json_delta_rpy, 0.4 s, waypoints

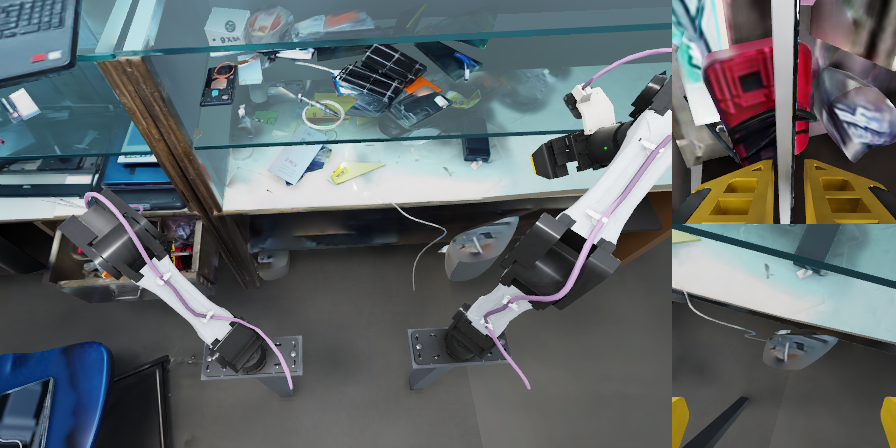R 261 -383 703, 51 15 -84, 27 -96 0, 93. L 299 477 310, 44 -5 -90, 90 1 44, 11. Camera -170 35 1261, 49 -1 -87, -5 -100 -2

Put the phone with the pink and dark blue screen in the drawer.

{"right": {"position": {"x": 0.2, "y": -0.1, "z": -0.1}, "rotation": {"roll": 0.1, "pitch": 0.0, "yaw": 0.0}}, "left": {"position": {"x": -24.6, "y": -2.6, "z": 27.9}, "rotation": {"roll": -2.1, "pitch": 3.2, "yaw": 3.5}, "grip": 0.28}}
